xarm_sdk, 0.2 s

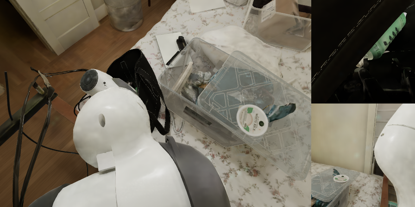R 323 349 210, 35 -6 -93, 90 30 32, 41. Camera 84 53 965, 35 24 -91, 57 -82 0
arm.set_servo_cartesian([323.4, 349.1, 210.4, 161.2, 9.2, 105.5])
arm.set_gripper_position(398)

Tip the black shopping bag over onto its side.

arm.set_servo_cartesian([324.1, 350.5, 223.9, 162.0, 8.3, 108.5])
arm.set_gripper_position(392)
